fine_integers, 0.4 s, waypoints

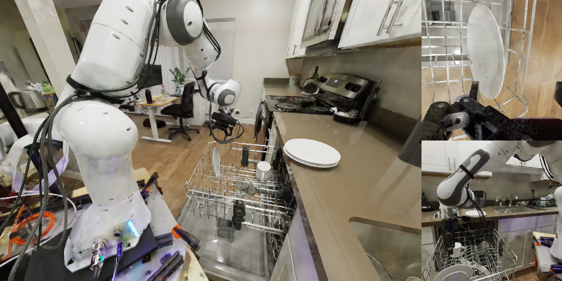R 560 252 -53, -18 20 -96, -63 73 26, 83. Camera 26 -415 358, 52 72 -45, 81 -59 0
55994,25241,-5277,10532,-28318,-3779,8262

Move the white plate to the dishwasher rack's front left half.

done
